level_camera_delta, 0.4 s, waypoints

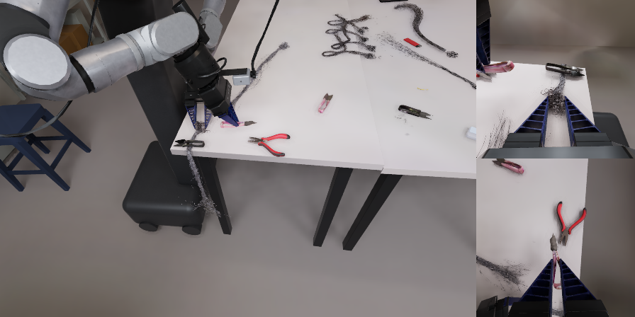R -53 490 550, 46 89 -2, -4 0 -100, 15. L -176 542 603, -6 53 -85, -100 0 6, 33. Camera 552, -8 76 64, 100 10 0

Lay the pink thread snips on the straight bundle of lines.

R399505507499520498485 L500500500500500500495
